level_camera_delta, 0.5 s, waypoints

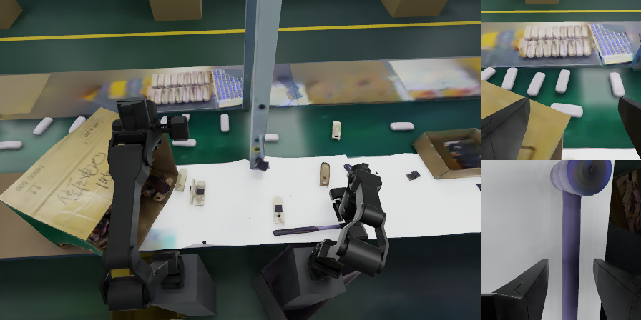R 340 857 302, 8 98 -16, 7 -16 -98, 32. L -235 558 495, -6 51 86, 100 1 7, 63. Camera 894, 0 84 55, 100 0 0

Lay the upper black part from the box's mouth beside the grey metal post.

R526384573551480478499 L500500500500500500501
